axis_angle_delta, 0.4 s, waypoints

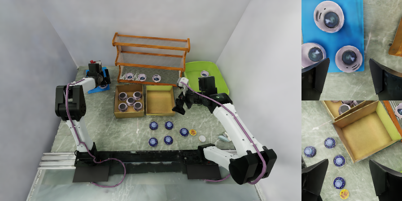R 257 -159 213, 38 72 -58, 88 -47 0, 87. L 525 335 64, 74 15 -66, 20 -98 1, 87. Camera -129 6 854, 53 -3 -85, -2 -100 2

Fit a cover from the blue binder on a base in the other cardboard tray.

right position: 0.0 0.1 0.1; rotation: -0.30 0.30 -0.90 0.5; gripper: 8.8
left position: 0.5 0.2 -2.3; rotation: 0.44 -0.90 -0.01 1.4; gripper: 8.7
